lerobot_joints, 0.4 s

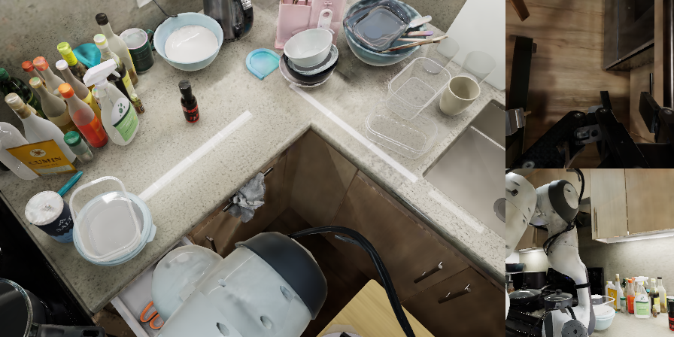R joints 4 26 -2 -158 119 150 -31, 271 57 -95, 15 44 -89, 98 4 19, 34. Camera 173 30 1000, 34 -32 -88, -68 -73 0
{"j1.pos": 4.4, "j2.pos": 26.3, "j3.pos": -1.8, "j4.pos": -157.7, "j5.pos": 118.8, "j6.pos": 149.5, "j7.pos": -30.7, "grip.pos": 39}

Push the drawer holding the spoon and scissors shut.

{"j1.pos": 4.0, "j2.pos": 27.7, "j3.pos": -2.6, "j4.pos": -154.8, "j5.pos": 120.3, "j6.pos": 147.4, "j7.pos": -33.8, "grip.pos": 38}
